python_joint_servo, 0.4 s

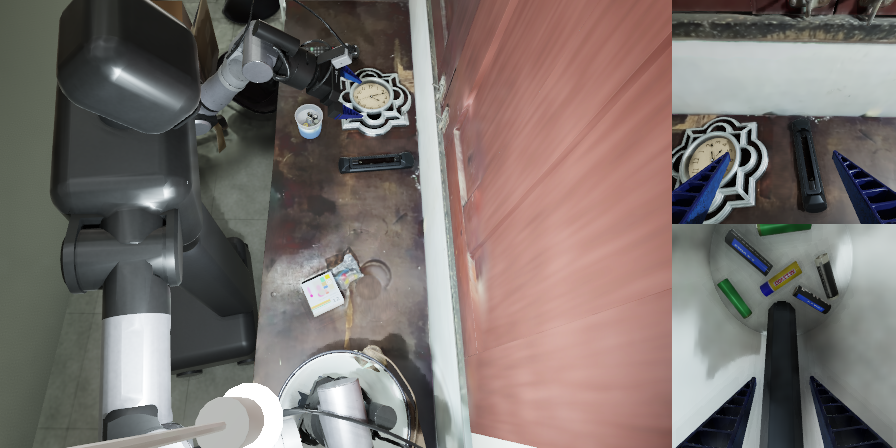R joints 3 -86 2 -96 -93 87 -55, 193 -470 130, -18 11 -98, -53 -85 0, 56. L joints -9 10 6 -138 16 83 91, 445 208 227, 82 -15 -55, -18 -98 0, 103. Camera 251 -472 1117, 7 37 -93, 98 -19 0
right.servo_j([0.052, -1.495, 0.037, -1.681, -1.629, 1.526, -0.959])
right.gripper.move(0.056)
left.servo_j([-0.160, 0.173, 0.109, -2.417, 0.271, 1.449, 1.594])
left.gripper.move(0.103)

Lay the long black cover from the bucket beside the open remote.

right.servo_j([0.039, -1.472, 0.060, -1.674, -1.606, 1.515, -0.960])
right.gripper.move(0.051)
